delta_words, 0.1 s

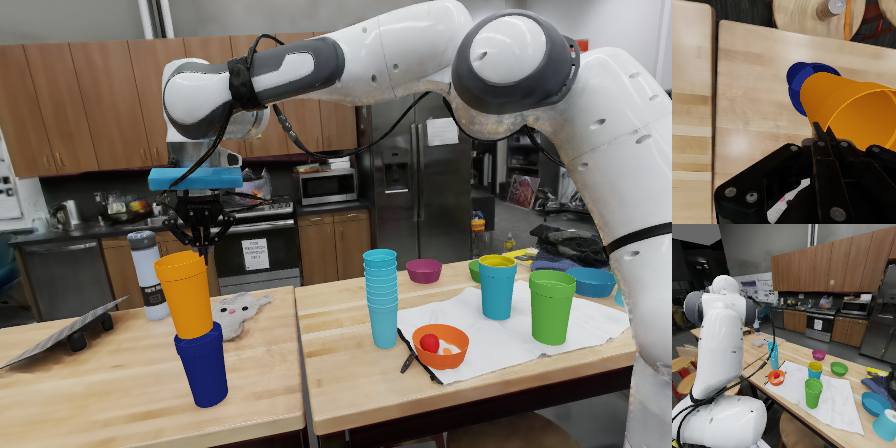R -268 197 614, -8 100 -4, -96 -9 -27, 3. Camera 491, -2 24 97, 100 9 0

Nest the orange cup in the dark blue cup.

R right 3 down 53 tipaway 1 tipleft 1 close 2
